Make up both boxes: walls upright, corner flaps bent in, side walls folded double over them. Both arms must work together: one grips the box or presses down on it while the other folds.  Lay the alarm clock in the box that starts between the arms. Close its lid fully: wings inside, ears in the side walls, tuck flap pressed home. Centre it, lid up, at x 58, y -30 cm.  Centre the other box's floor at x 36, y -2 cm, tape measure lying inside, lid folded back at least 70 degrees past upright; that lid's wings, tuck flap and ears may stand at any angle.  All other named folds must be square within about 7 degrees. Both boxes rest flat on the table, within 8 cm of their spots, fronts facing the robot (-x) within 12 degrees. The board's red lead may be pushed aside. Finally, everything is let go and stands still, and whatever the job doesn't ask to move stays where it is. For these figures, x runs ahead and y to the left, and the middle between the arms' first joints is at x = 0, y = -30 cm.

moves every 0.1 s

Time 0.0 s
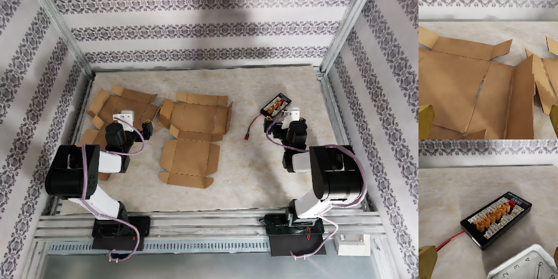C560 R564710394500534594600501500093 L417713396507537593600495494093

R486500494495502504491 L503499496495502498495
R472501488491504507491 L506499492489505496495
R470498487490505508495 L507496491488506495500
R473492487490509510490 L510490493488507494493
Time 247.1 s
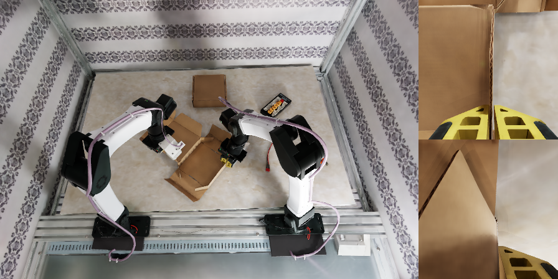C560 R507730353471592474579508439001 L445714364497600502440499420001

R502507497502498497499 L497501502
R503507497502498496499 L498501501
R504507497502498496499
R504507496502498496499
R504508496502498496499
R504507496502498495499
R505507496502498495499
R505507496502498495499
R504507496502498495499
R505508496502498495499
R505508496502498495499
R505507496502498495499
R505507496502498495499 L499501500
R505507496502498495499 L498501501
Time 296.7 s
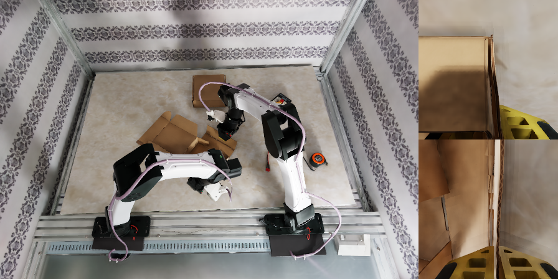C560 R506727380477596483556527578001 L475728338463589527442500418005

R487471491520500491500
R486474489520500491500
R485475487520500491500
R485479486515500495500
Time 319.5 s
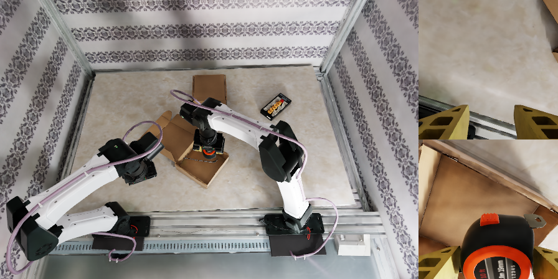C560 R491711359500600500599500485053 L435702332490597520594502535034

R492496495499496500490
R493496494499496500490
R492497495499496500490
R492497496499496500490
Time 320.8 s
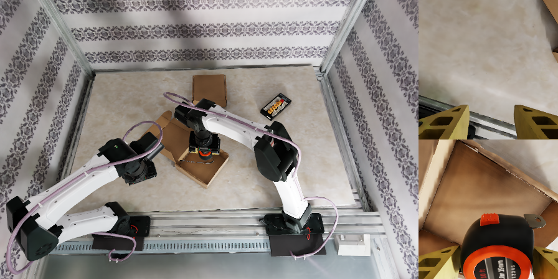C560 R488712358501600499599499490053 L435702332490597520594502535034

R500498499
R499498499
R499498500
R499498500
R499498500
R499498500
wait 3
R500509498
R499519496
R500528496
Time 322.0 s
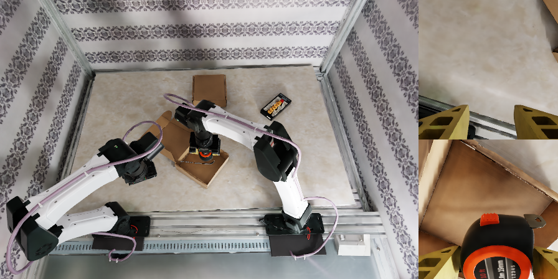C560 R488714357502600498599498490053 L435702332490597520594502535034

R499534497
R497534500
R495535502
R495528502
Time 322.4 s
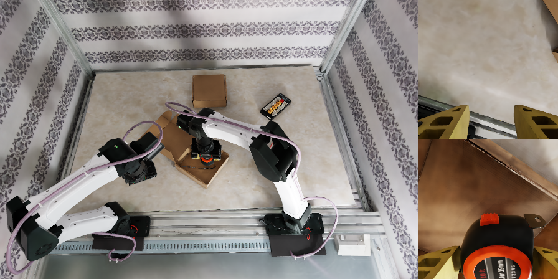C560 R489722356501600498600498490053 L435702332490597520594502535034

R495520502
R496518502
R498519500
R500522499
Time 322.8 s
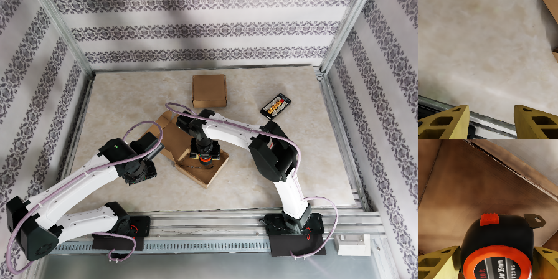C560 R487723357499600500600501491053 L435702332490597520594502535034

R501524497
R502522497
R502520497
R501519497498500498514
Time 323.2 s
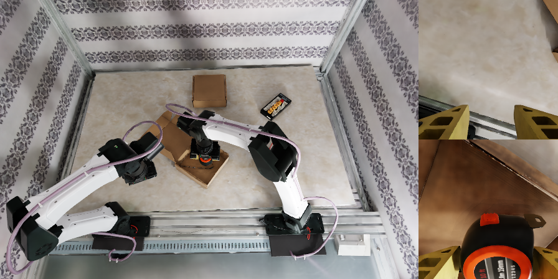C560 R487724357499600501600501491054 L435702332490597520594502535034

R502519497
R502518497498500498496
R502518497498500498487
R502517497498500498493
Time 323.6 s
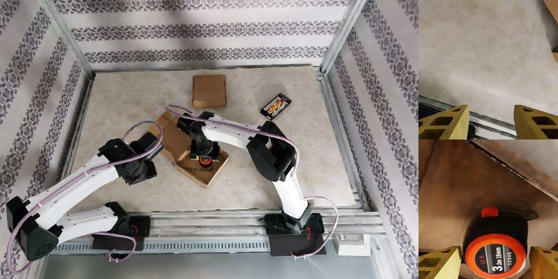C560 R488726357499600500600501491053 L435702332490597520594502535034

R501512497
R501506498
R501505499
R501505499500501499512
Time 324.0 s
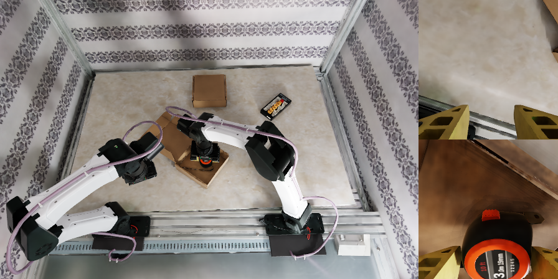C560 R488727357500600499600500491056 L435702332490597520594502535034

R501505499500500499512
R501501499500501499507
R499495502
R499493503
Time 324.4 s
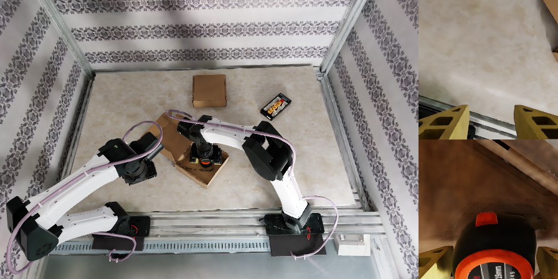C560 R488730356502600498600498491064 L435702332490597520594502535034

R499493503
R498483502
R498473502
R499464502
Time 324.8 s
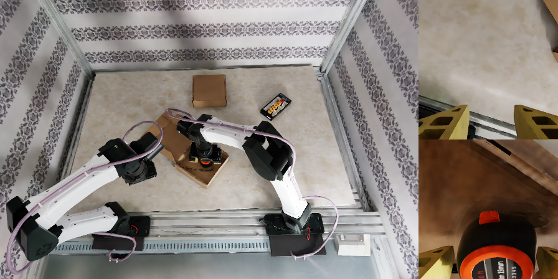C560 R487728357501600498600499490065 L435702332490597520594502535034

R500458501
R503455498
R504452497
R519453498500503500500
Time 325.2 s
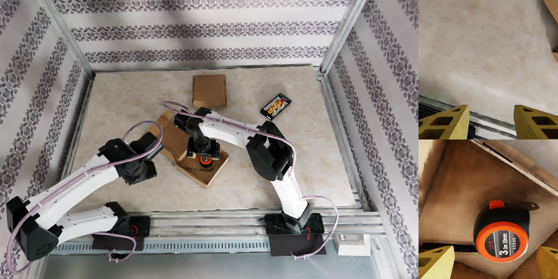C560 R486720357501600499600499490065 L435702332490597520594502535034

R533456500500506500500
R542460500500508500500
R550466502499510500500
R552472500498511499500
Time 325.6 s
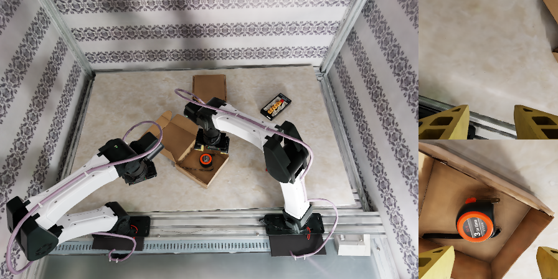C560 R496710359499600500598501482065 L435702332490597520594502535034

R549475499498510498500
R548476499499511499500 L512503502499495499500
R549477498499512499500 L525506504498490499500
R549478498499513499500 L533507506499486498500
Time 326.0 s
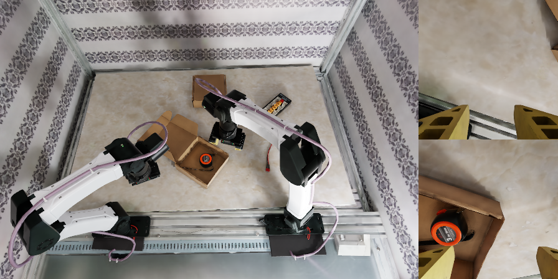C560 R509705361499600500595501470065 L439703332488598517593505538034

R550479498499514499500 L538507509500481496500
R550481498499515499500 L539506510501479494500
R549483497498515499500 L540504511502478494500
R549483497498515499500 L541506510501478494500
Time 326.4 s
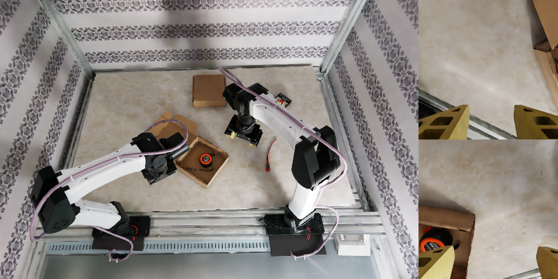C560 R523701364499600500589501455065 L450706334486598513585506552034

R549483497498515499500 L541507509500478495500
R548484495498515499500 L539507508500479495500
R548484494499515499500 L538508508500479495500
R545485493499513499500 L534509507500480495500
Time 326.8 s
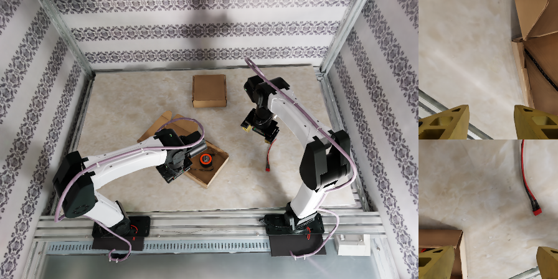C560 R537698367499600500580501440065 L462709336486598510575504566034

R540486493498512499500 L530509506499481496500
R533487492498509499500 L525508504499484496500
R521489491498505499500 L521509503499487497500
R512490491 L517510502499490498500
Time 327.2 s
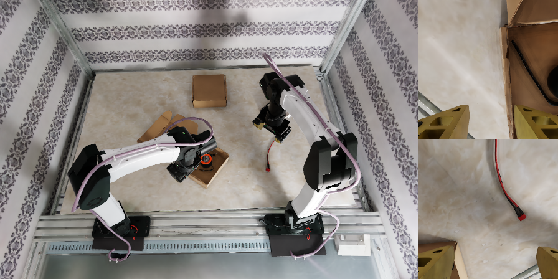C560 R545697367499600498573499432065 L469712338487599507565503576034

R507490491 L515510502499492498500
R506490492 L512509502500494498500
R506490492 L511508501500495498500
R506489492 L511507501500495498500
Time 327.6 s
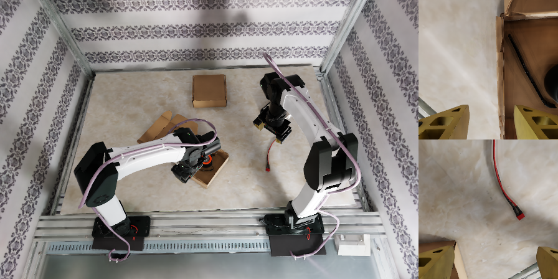C560 R546696366499600498573499431065 L472714338487599506561503579034

R505491493 L511508501499495499500
R504494496 L511508502499495499500
R502497499 L509506502500496499500
L506504501
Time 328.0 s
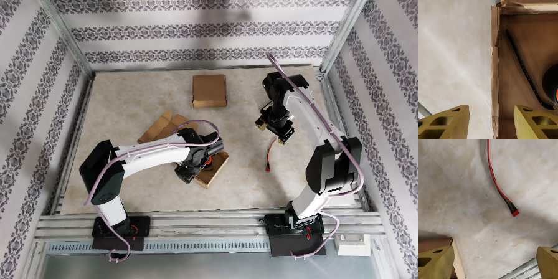C560 R547694364499600498573499431065 L474716339487599506558503581034

R500500502 L505503500
R500499503 L503502500
R500499503 L503502500
R500500503 L502502500
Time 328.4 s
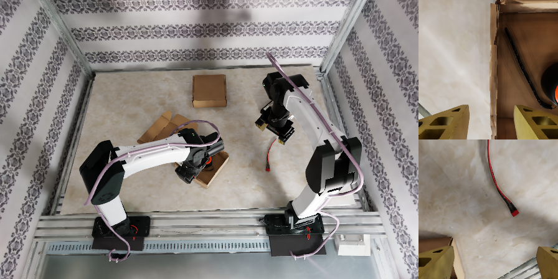C560 R547694364499600498573499432065 L475716339488599506558502582034

R500500502 L502502500
L502501500
hold
hold
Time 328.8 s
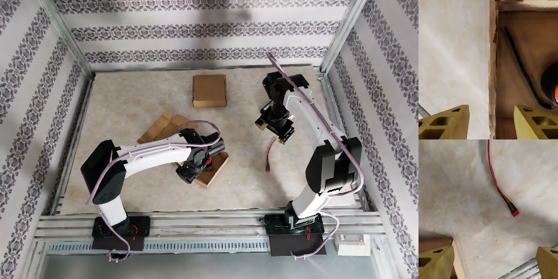C560 R547694364499600498573499432065 L475717339488599506557502582034

hold
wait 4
L499513501
L498525503500501500500
L496537504
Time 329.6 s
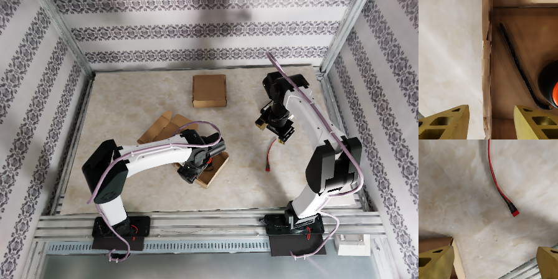C560 R547694365499600498573499432065 L476720339489599506557501582034

L493543503
L495531503
L497517504
L496507503
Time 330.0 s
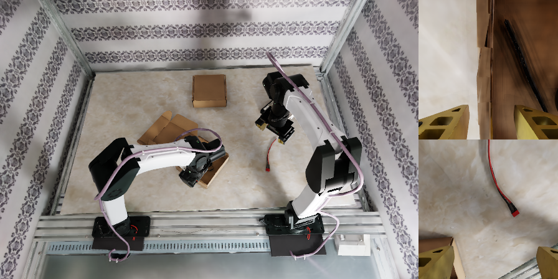C560 R547694365499600498573499432065 L476728340489599506557501582034

L494505502
L492503500499502501466
L495501500499501501466
L497500499499501501487
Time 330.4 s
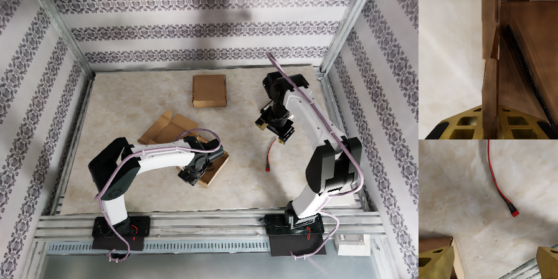C560 R547694365500600498573499432065 L475729340489599506558502581005

L497499499
L497499499
L497499499
L497499499
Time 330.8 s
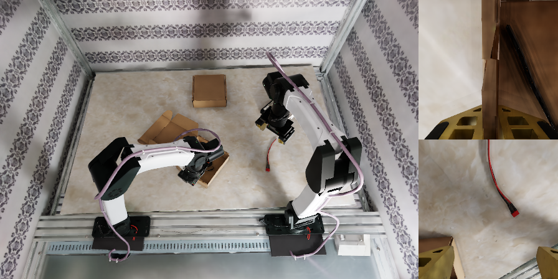C560 R547694365500600498573499432065 L475729340489599506558502581005

L498499499
L498499499
L498499499
L498493499
L498487499
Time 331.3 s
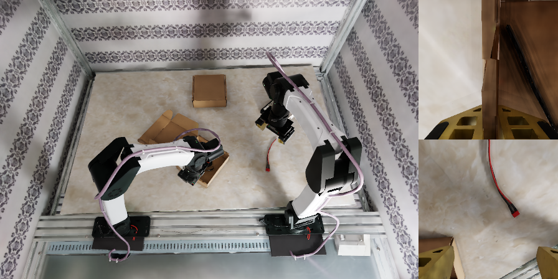C560 R547694365500600499573499432065 L475729340489599506559502581005

L498488499
L499488498
L485488504500503500496
L472489509500507500496
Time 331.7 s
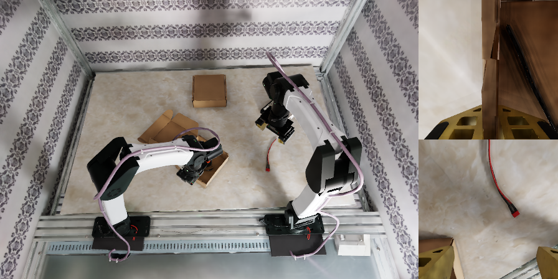C560 R547694365500600499573499432065 L473729341488599505561503579005

L472490508501507500496
L471491511501509500496
L471493514502512499496
L477493514503510499496
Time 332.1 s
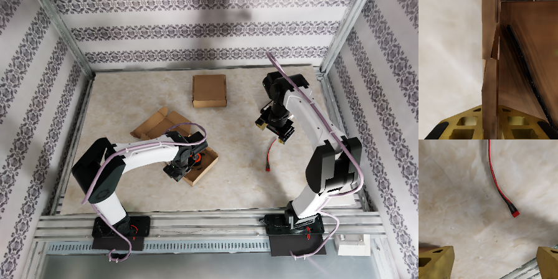C560 R547694365500600499573499432065 L461728343487599503567506574005

L475494516503511498496
L474495519504513498496
L479495517504511498496
L476495519504511498496
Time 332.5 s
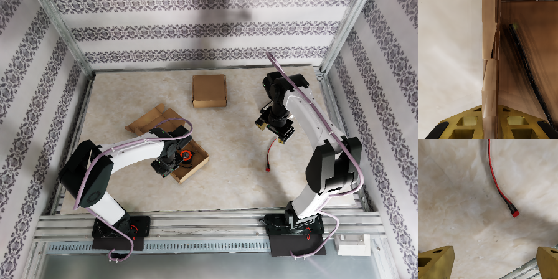C560 R547694365500600499573499432065 L451727346488599503573506568005

L474496521504513498496
L479496519505511498496
L476496520505512498496
L475496521505514498496
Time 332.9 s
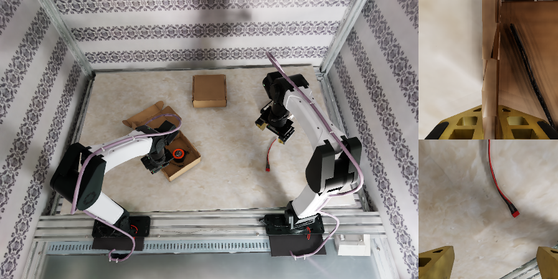C560 R547694365500600499573499432065 L442727350490599504580506560005

L479496519505511498496
L478495523505513498496
L478495527505515498496
L483496526505513498496
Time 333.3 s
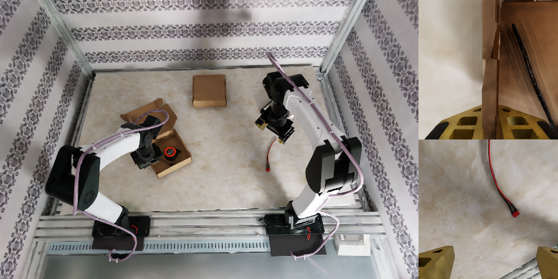C560 R547694365500600499573499432065 L432727354491599505586505551005

L480495529505514498496
L479496533505516498496
L484495531505513498496
L482495536505514499496
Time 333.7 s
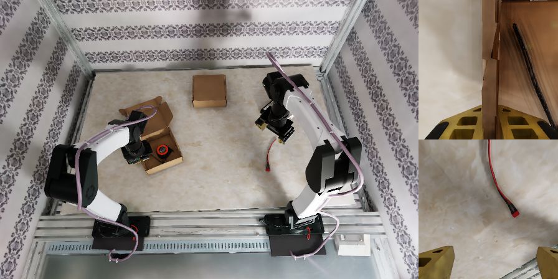C560 R547694365500600499573499432065 L423727359493600505591505540005

L479495539506516499496
L483496536506513499496
L480495539506514499496
L478495542506516499496
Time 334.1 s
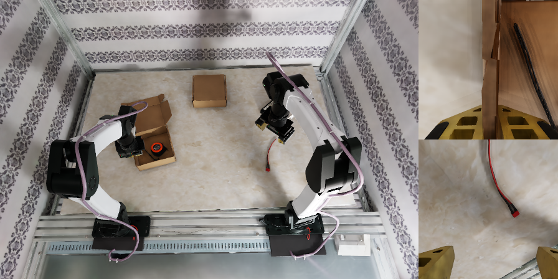C560 R547694365500600499573499432065 L416727365495600505596504528005

L481495538506513499496
L479495539506514499496
L478495539506515500496
L481495538506513500496
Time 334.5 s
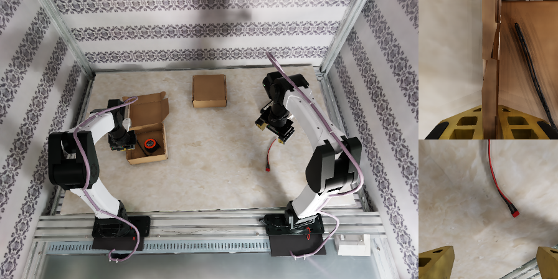C560 R547694365500600499573499432065 L408728372496600506599503516005

L482495535506512500496
L485495532506511499496
L486495531505510499496
L488494529505508499496
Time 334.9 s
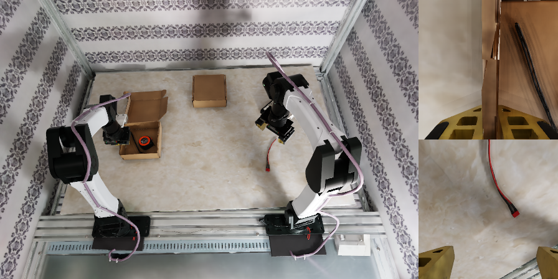C560 R547694365500600499573499432065 L402728377497600507600503506005

L491494526505507499496
L496494521504505499496
L499495518504503498496
L502495516504501498496
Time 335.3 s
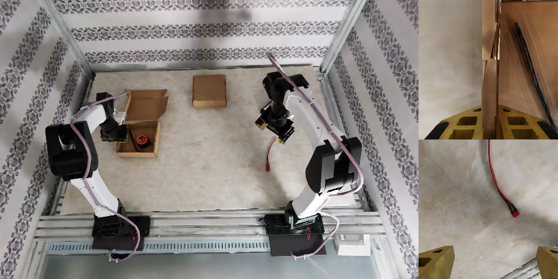C560 R547694365500600499573499432065 L399728380496600508600504500005

L502495515504500498496
L503495515504500498496
L503498515504500498496
L503501513504499498496
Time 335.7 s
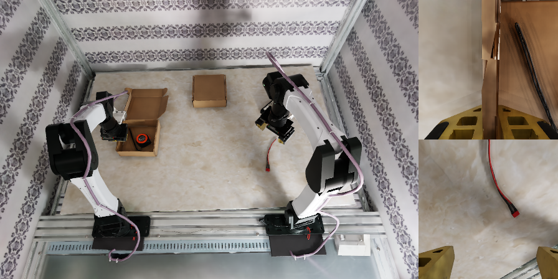C560 R547694365500600499573499432065 L399728381497600508600503500005

L503505510503499498496
L502507509503499499496
L502508509503499499496
L501507508503499499496
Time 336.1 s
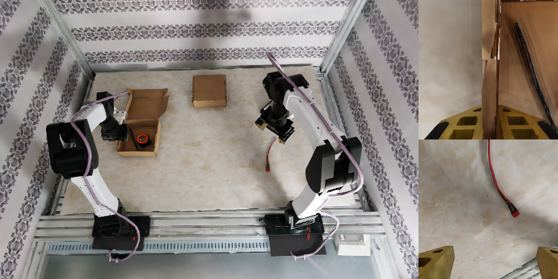C560 R547694365500600499573499432065 L400728381498600508600502500005

L501506507
L501506507
L501506507
L501506507
L500506507
L500505505
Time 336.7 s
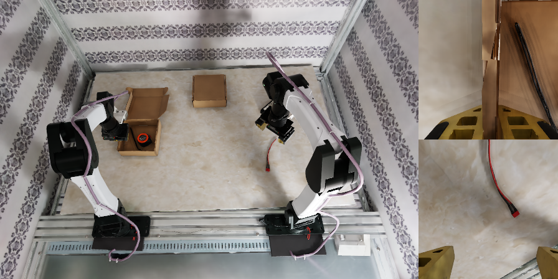C560 R547694365500600499573499432065 L400729382499600510600501500005

L500504503
L500504500
L500503498
L500503498
L500503498
L500503498
L500502498
L500502498
L500503498
L500502498
L500502498
L500502498499499501526
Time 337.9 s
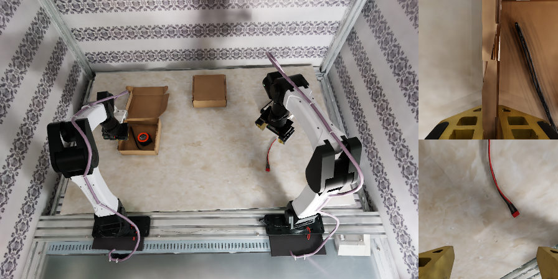C560 R547694365500600499573499432065 L400729383499599511600501500008

L500502498499499501526
L500502498499500501518
L499497500
L499495501
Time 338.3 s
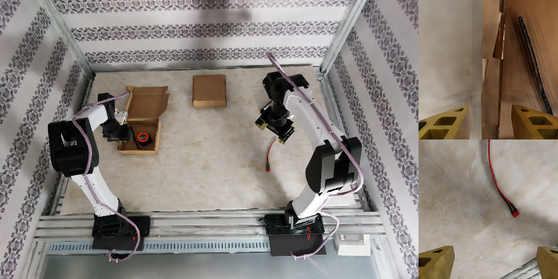C560 R547694365500600499573499432065 L400731383499600510600501501030

L499496500
L499496501
L499496501
L499486501
L499476501
L499466502
L499459501
L499456499
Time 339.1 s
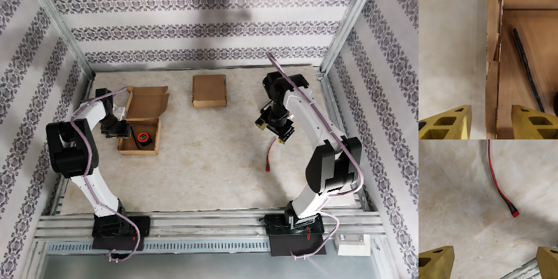C560 R547694365500600499573499432065 L400725385499599511600501501030

L500456496
L495456482
L491455469
L487453459
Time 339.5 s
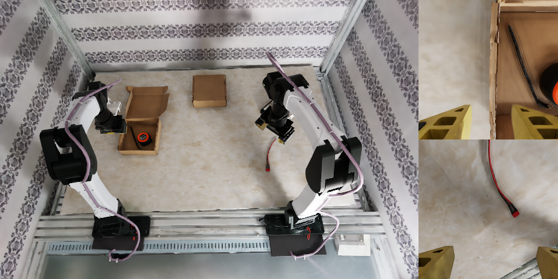C560 R547694365500600499573499432065 L399713382498599513600501501030

L484453455
L485457453
L488460452497502499500
L494472464496503499500
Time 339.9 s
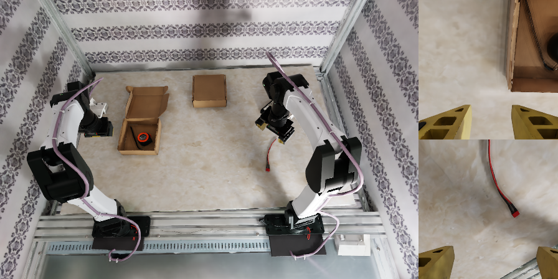C560 R547694365500600499573499432065 L392701371497599513600503503030

L499483477497503498500
L503490488498504498500
L502492493499503499500
L502492495
